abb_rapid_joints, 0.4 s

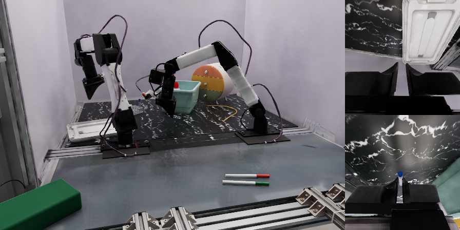R joints 65 124 103 -58 3 -15, 205 78 59, 14 15 -98, 98 -18 11, 11. L joints 27 110 104 -88 11 105, 313 462 150, 3 -21 -98, -98 -20 1, 23. Camera -997 335 456, 93 -21 -31, -22 -98 0
T_ROB_R: MoveAbsJ [65.1,123.8,102.7,-57.7,3.2,-15.4], vmax, fine, tool0;
T_ROB_R: g_MoveTo 10.6;
T_ROB_L: MoveAbsJ [26.9,110.1,103.8,-88.5,11.3,104.9], vmax, fine, tool0;
T_ROB_L: g_MoveTo 23.0;

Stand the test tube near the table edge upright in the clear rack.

T_ROB_R: MoveAbsJ [62.1,116.5,94.7,-33.8,8.4,-8.1], vmax, fine, tool0;
T_ROB_R: g_MoveTo 0.0;
T_ROB_L: g_MoveTo 22.6;
